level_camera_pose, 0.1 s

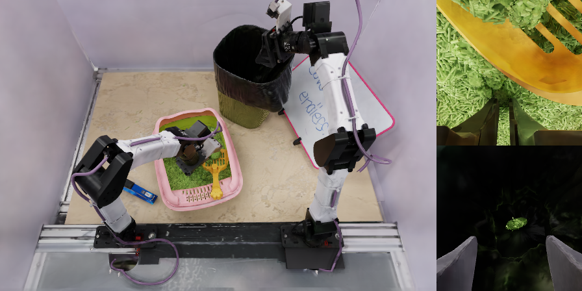R 146 600 658, -65 48 59, 67 1 74, 59. L -108 914 389, 13 98 12, 64 1 -77, 10. Camera 946, 0 88 48, 100 0 0
R536650414435548559567501574059 L473729347513598512564501423010

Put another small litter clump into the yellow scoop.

R536650415435549559567501574059 L475726348516598514564500423000
